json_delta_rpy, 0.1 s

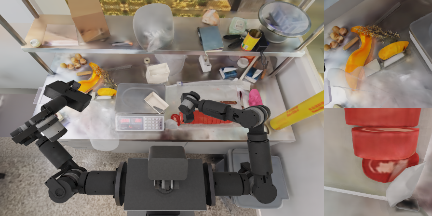R 409 -131 106, 12 2 -99, -99 -11 -12, 86. L 422 406 386, 75 -2 -66, -33 -88 -35, 86. Camera -3 25 1098, 41 -2 -91, 1 -100 2

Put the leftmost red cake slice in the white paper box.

{"right": {"position": {"x": 0.3, "y": 0.5, "z": -0.9}}}
